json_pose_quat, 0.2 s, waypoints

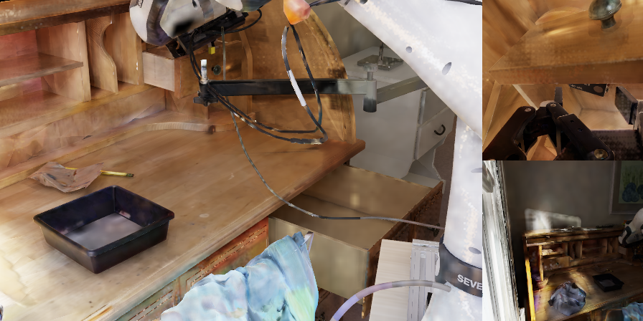R 575 -588 389, 9 -64 -77, 69 59 -41, 59. Camera 108 661 715, 26 -88 -40, -96 -28 0
{"arm": {"position": [0.575, -0.588, 0.389], "rotation": [0.165, 0.340, 0.876, -0.298], "gripper": 0.059}}

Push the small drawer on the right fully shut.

{"arm": {"position": [0.570, -0.558, 0.423], "rotation": [0.155, 0.320, 0.882, -0.309], "gripper": 0.058}}
